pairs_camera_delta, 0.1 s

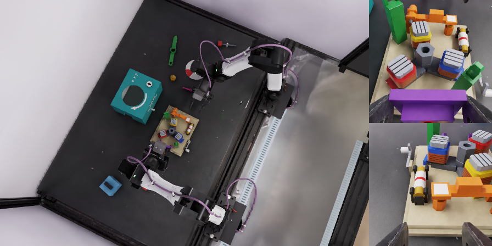R 49 -67 1355, -42 89 17, -90 -44 6, 40. L -93 105 1269, 38 -59 71, 91 39 -16, 53. Camera 1369, 0 -22 -98

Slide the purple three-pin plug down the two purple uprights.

R: position x=+0 y=+0 z=+0 rotation rx=+0.0 ry=+0.1 rz=+0.0 grip=-1 | L: position x=+0 y=-12 z=+4 rotation rx=+6.1 ry=-2.2 rz=+2.6 grip=-41
